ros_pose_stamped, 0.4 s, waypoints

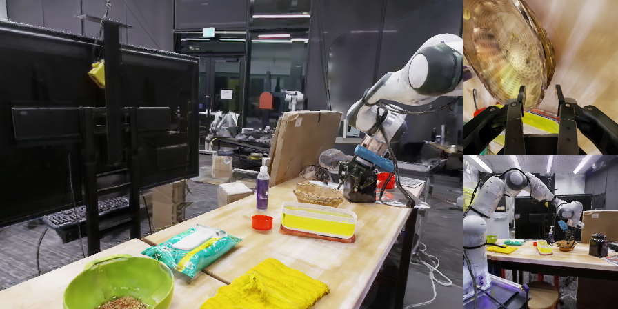R 582 -372 103, 32 27 -91, -73 -54 -42, 38. Camera -21 611 420, 80 -58 -18, -58 -81 3
pose: {position: {x: 0.5816, y: -0.3717, z: 0.1029}, orientation: {x: -0.874, y: 0.437, z: -0.086, w: 0.196}}
gripper: {position: 0.0378}

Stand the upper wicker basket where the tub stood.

pose: {position: {x: 0.5936, y: -0.3740, z: 0.0815}, orientation: {x: -0.873, y: 0.439, z: -0.092, w: 0.190}}
gripper: {position: 0.0383}
